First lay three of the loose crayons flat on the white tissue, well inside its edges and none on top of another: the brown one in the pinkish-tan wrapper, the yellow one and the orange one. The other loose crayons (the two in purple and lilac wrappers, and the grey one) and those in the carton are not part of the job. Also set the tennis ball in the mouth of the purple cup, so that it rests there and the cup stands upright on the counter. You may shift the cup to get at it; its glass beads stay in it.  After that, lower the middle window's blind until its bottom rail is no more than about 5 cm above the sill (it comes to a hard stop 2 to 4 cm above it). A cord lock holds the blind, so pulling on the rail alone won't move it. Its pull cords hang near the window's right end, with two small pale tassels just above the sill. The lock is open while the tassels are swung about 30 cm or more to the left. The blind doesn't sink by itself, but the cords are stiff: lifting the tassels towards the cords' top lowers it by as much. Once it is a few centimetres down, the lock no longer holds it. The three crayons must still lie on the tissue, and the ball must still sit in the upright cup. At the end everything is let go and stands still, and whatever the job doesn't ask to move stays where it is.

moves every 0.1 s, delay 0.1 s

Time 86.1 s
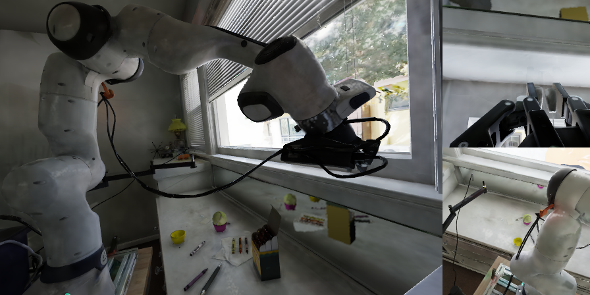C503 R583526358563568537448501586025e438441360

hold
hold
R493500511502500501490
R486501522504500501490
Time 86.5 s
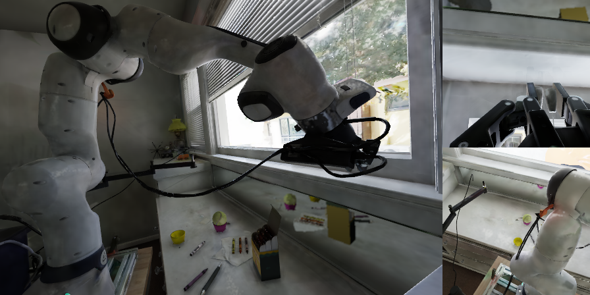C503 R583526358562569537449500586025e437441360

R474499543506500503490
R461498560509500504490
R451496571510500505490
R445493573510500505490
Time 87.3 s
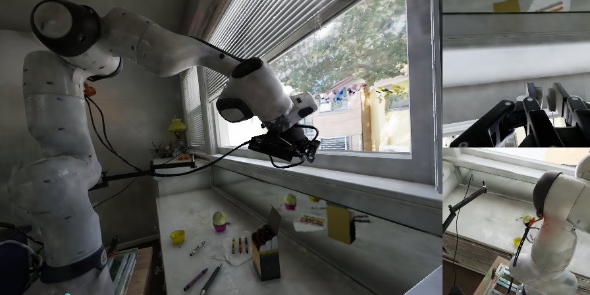C503 R567523393555567549448481584025e425436361

R446481567510502505490
R448480567510501505490
R453472562510501505490
R458464558510502504490
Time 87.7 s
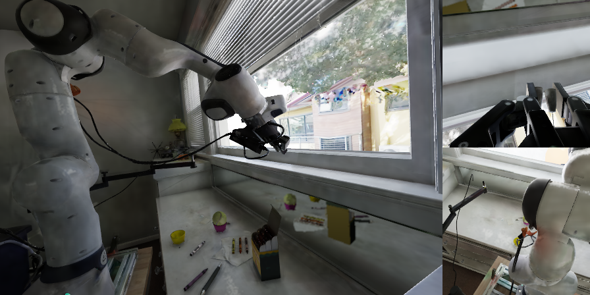C503 R555516415551565556450469581025e416434361

R470449535508502503490
R482434513505502502490
R496424482502502500490
R507419462
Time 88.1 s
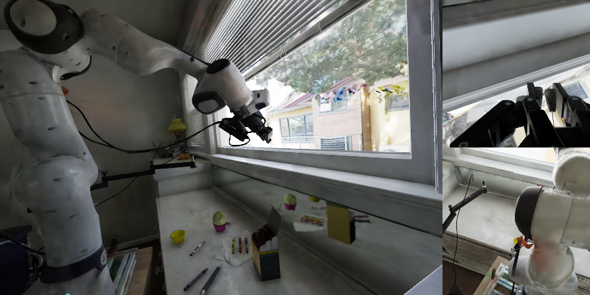C503 R547505428548564560452462579025e409434360

R516424444499501497490
R521431434496501496490
R524437431494500496490
R526441433493500496490
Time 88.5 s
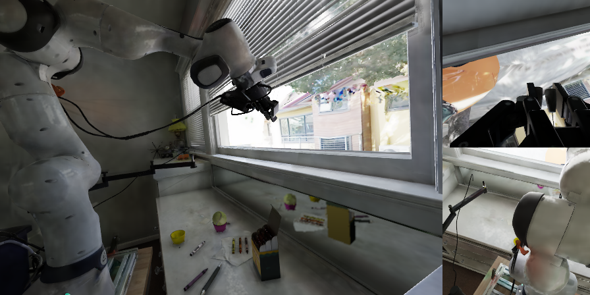C503 R551486413549565558452464580025e404434356

R527441435493499496490
R529440437492499495490
R531440438491499495490
R533439439491499495490
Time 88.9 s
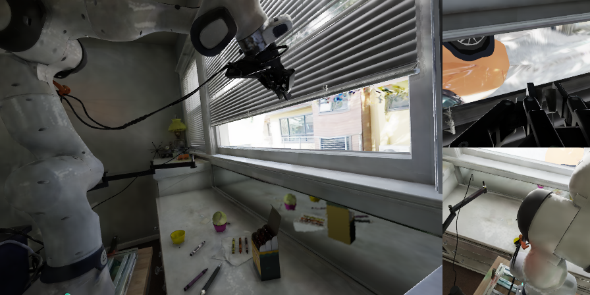C503 R557473395551567553452471583025e404434355

R535438440490498494490
R536437441489498494490
R538435443488497493490
R540433445487497492490
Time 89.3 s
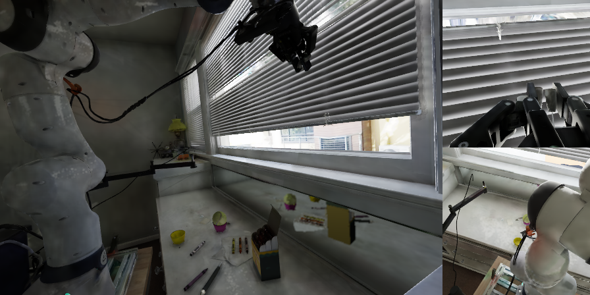C503 R565457374554571546452481586025e413434355

R538434453488497492490
R535437460489497492490
R528448473491496493490
R523457483493496494490
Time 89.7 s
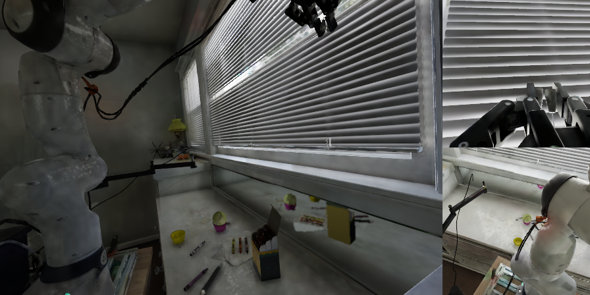C503 R573442359557573538452492587025e424436355

R517467491495496495490
R512473496497496496490
R508479499498496496490
R505481501499497496490
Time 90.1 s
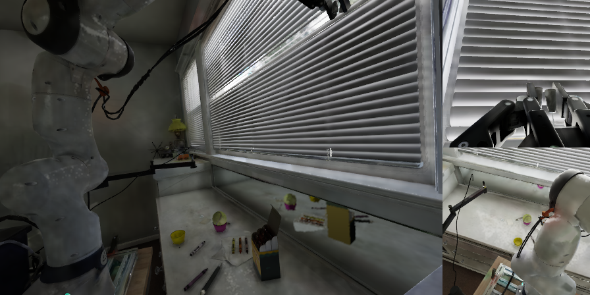C503 R577436355558574535451497587025e432439355

R504483502500497496490
R502484502500497496490
R501485502500497496490
R500485501500497496490
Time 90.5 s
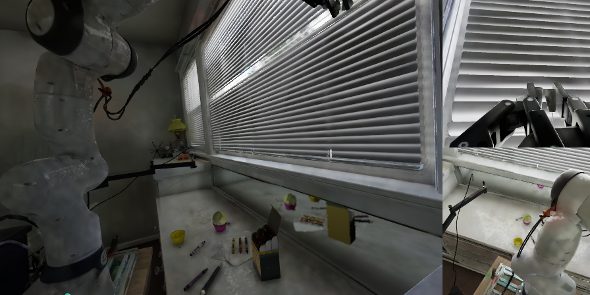C503 R578435355558574534451498587025e434439355

R500487502500497497490
R500491502501497498490
R501495502
R502499502
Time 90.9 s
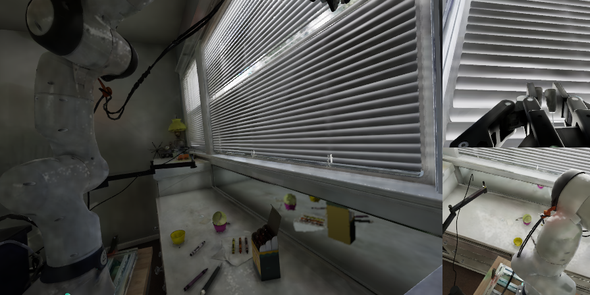C503 R578432355559572536449499586025e434439355

R502501501
R501501501
hold
hold
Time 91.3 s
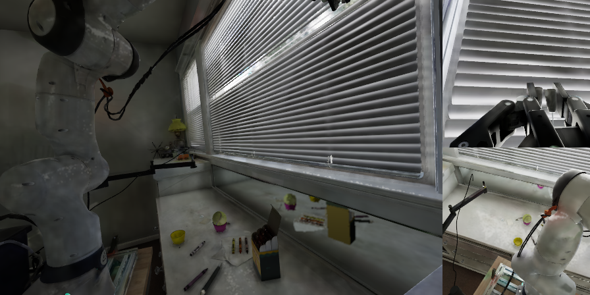C503 R578431356559572536448499586025e435440355

hold
hold
hold
hold
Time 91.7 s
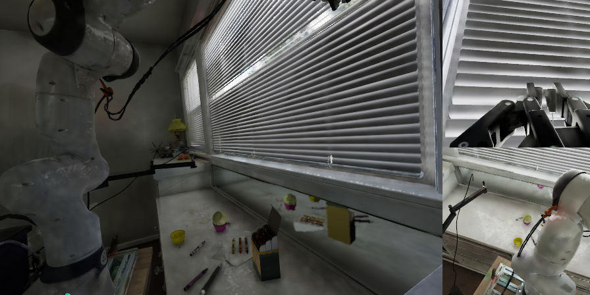C503 R578431356559572536448499586025e435440355

hold
hold
hold
hold
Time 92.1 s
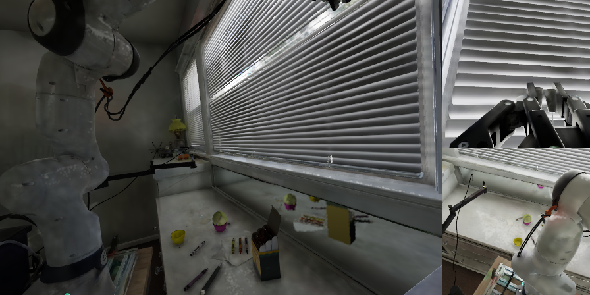C503 R578431356559572536448499586025e435440355

hold
hold
hold
hold
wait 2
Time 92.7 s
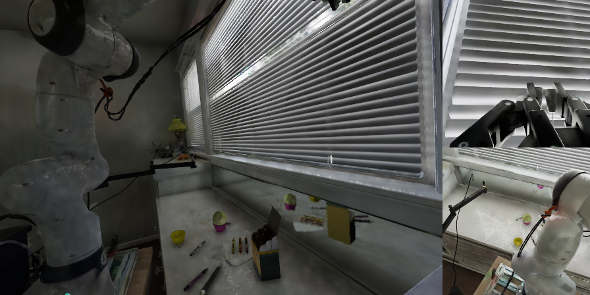C503 R578431356559572536448499586025e435440355

hold
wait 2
R499501500500500500525
R499501500500500500525
R487500495500500500525
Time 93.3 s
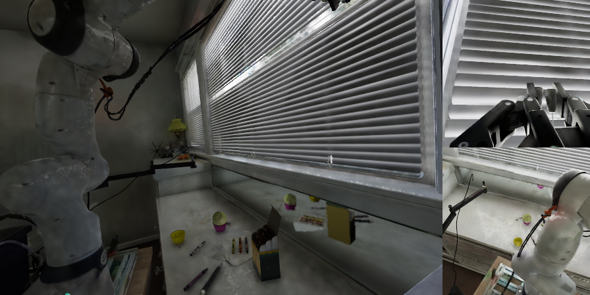C503 R578431356559572536448499586025e435440355

R476499490500500500518
R458500482500500500508
R443500476
R446503477
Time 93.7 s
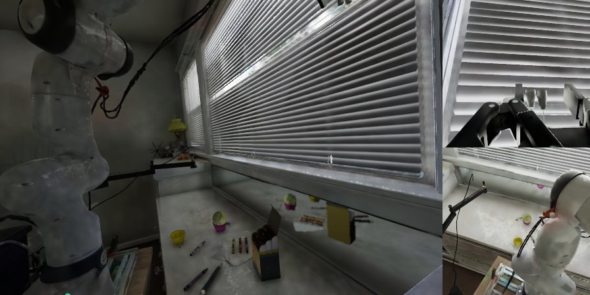C503 R573429353560571537449499586050e430438354

R453506482
R470511490
R484514495
R495515497497499502500
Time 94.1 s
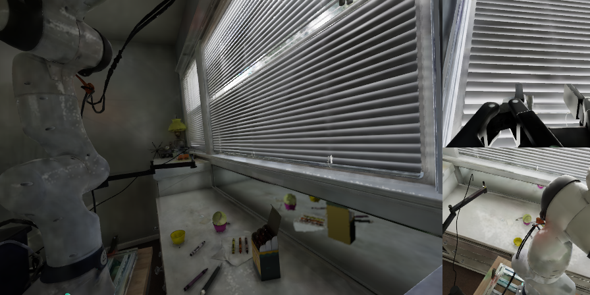C503 R561426348561570537449498586050e418435353

R500514498497500501500
R501512498497500501500
R501509498497500501500
R501506499
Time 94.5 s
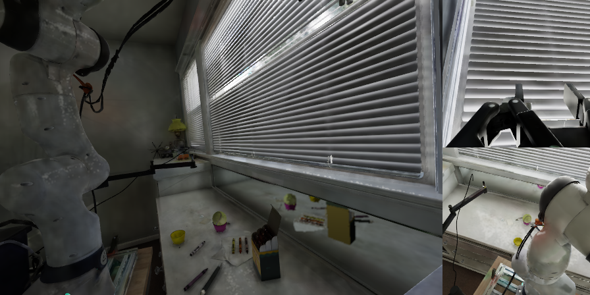C503 R559428348559571538449497586050e416435353

R501502499
hold
hold
hold
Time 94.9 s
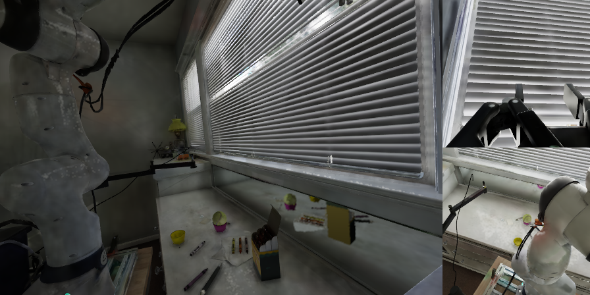C503 R559430348559572536449499586050e416435353

hold
hold
hold
hold
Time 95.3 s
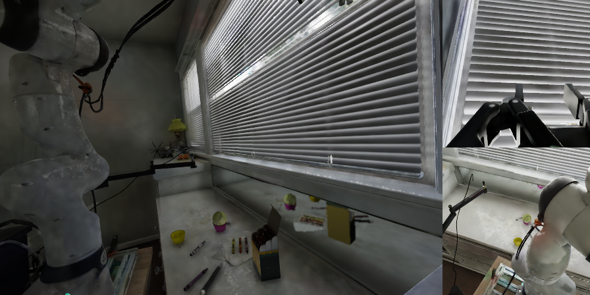C503 R559429348559572536449499586050e416435353

hold
hold
hold
hold
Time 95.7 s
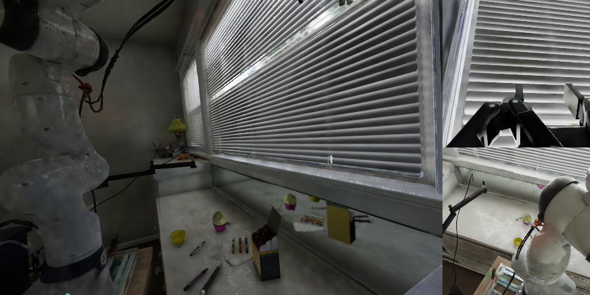C503 R559429347559572536449499586050e416435353

hold
hold
hold
hold
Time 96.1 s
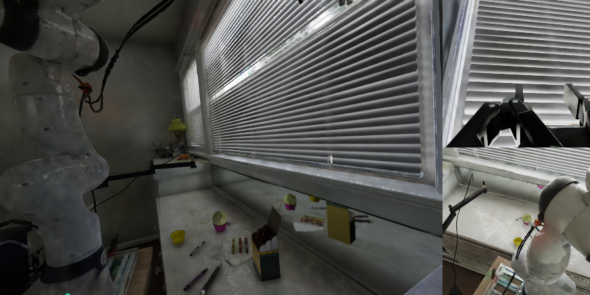C503 R559429347559572536449499586050e416435353

hold
hold
hold
hold
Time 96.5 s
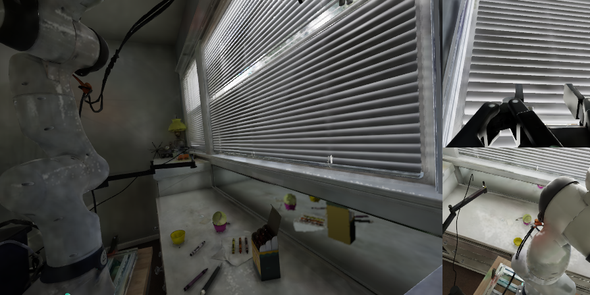C503 R559429347559572536449499586050e416435353

done
